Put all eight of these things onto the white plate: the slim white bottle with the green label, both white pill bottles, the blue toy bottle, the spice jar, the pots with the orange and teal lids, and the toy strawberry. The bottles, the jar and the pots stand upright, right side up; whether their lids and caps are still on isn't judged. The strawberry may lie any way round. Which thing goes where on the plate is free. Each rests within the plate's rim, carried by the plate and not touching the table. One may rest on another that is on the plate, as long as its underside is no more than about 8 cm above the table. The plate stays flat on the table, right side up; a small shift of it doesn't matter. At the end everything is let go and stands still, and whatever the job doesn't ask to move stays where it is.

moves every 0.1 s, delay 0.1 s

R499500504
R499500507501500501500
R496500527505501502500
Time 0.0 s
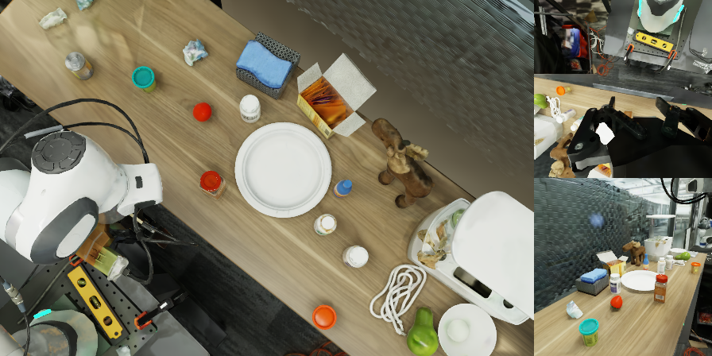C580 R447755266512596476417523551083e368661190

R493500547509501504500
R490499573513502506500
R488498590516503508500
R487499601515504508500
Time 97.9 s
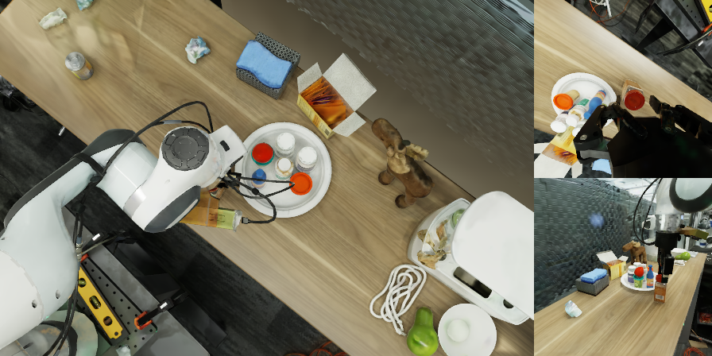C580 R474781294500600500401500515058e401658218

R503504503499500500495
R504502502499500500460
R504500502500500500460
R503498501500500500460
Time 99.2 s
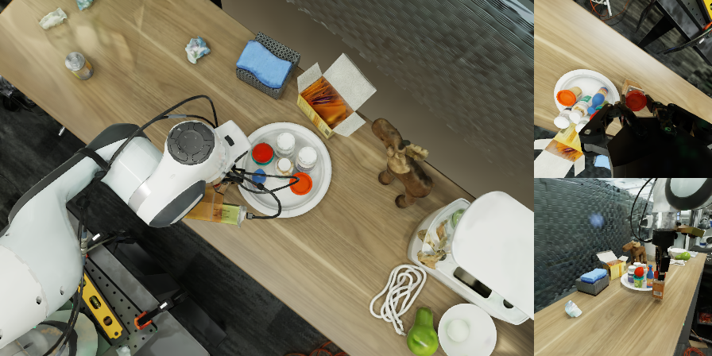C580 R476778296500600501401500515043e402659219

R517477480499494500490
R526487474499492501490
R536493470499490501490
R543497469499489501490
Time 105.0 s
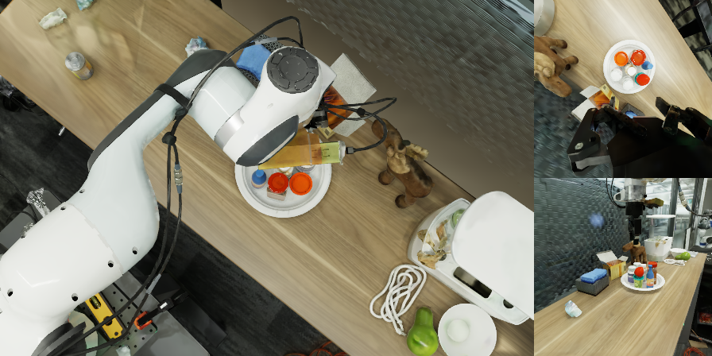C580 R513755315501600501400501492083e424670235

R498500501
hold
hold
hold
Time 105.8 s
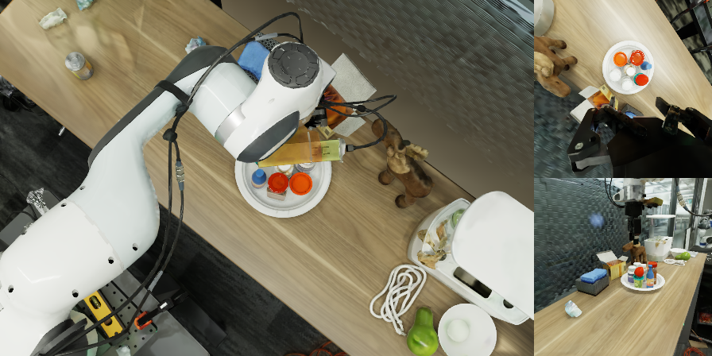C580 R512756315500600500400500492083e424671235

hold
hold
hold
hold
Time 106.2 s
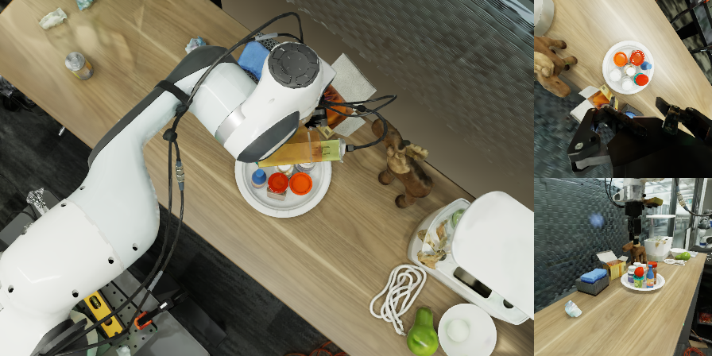C580 R512756315500600500400500492083e424671235

hold
hold
hold
hold
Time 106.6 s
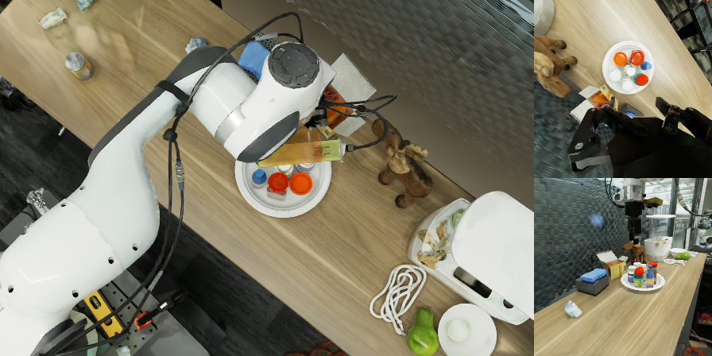C580 R512756315500600500400500492083e424671235

hold
hold
hold
hold
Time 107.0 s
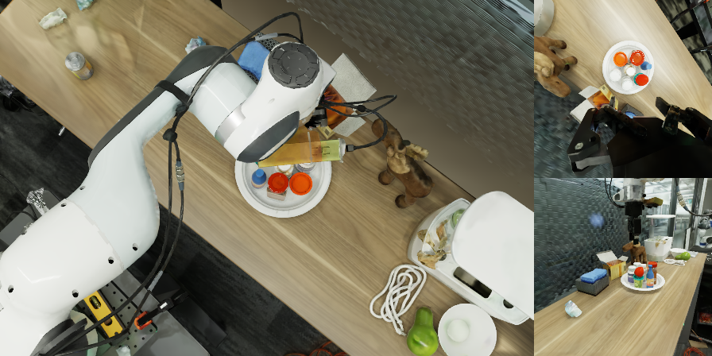C580 R512756315500600500400500492083e424671235

done
